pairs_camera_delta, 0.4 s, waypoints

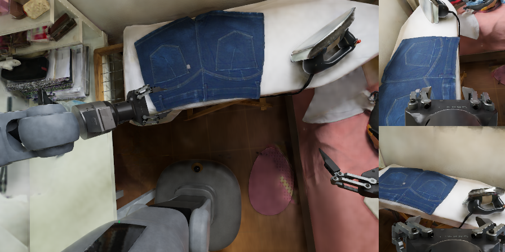R 327 27 417, -21 -69 69, 90 -41 -14, 103. L -65 -75 574, 67 -28 68, 21 96 19, 61. Camera 748, -19 -9 -98

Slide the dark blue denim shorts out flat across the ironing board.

done
